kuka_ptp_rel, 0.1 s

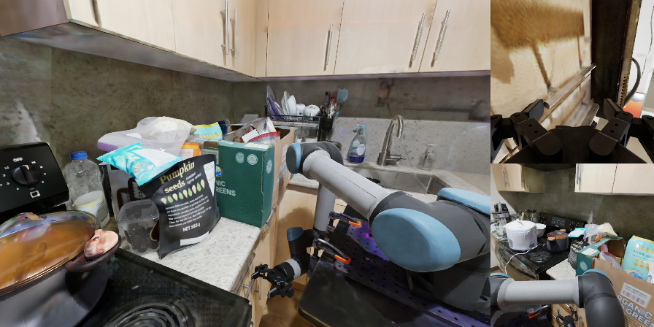R joints -221 -5 96 -59 -24 -24, 452 86 247, 34 92 20, -94 32 8, 85. Camera 220 575 885, 50 -81 -31, -85 -53 1

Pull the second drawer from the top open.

GRIP(84.9)
